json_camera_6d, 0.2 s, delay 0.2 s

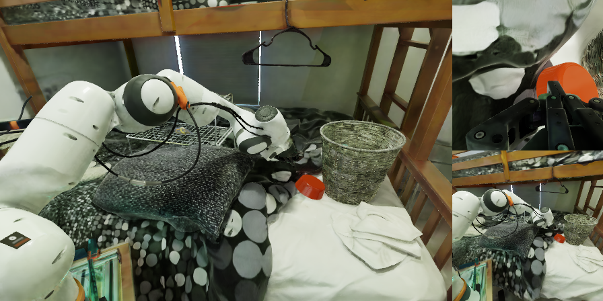R 283 50 945, 47 48 74, 85 -3 -52, 2. Camera 669, -6 -87 -48
{"arm": {"position": [0.283, 0.050, 0.945], "rotation": [0.227, -0.876, 0.426, 0.855, -0.030, -0.518], "gripper": 0.002}}

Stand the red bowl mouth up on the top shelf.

{"arm": {"position": [0.294, 0.056, 0.961], "rotation": [0.252, -0.883, 0.397, 0.846, 0.001, -0.533], "gripper": 0.002}}
